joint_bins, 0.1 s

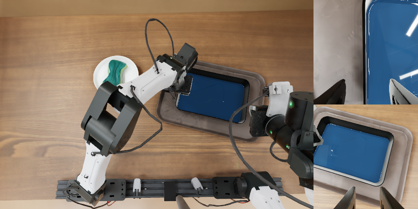R joints 3 44 54 -61 1 0, 216 -241 244, 63 2 -78, 3 -100 0, 26. L joints -38 128 94 -43 6 -24, 366 -57 38, 11 -23 -97, -26 -95 19, 47. Camera 62 33 790, 30 1 -95, -2 -100 -1

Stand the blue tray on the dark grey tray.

128 128 128 128 128 128 72 128 125 139 112 128 128 127
